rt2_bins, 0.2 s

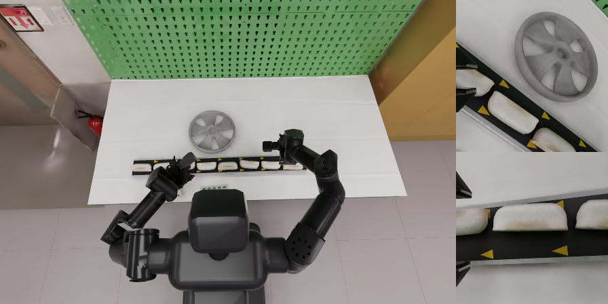R 512 -344 129, 0 -11 -99, 100 -5 1, 65. L 460 188 166, 55 -23 -80, -71 -64 -30, 20. Camera -23 -20 1427, 40 -1 -92, 0 -100 1

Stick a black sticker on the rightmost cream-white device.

0 120 106 123 121 130 136 97 101 98 111 153 169 93 206
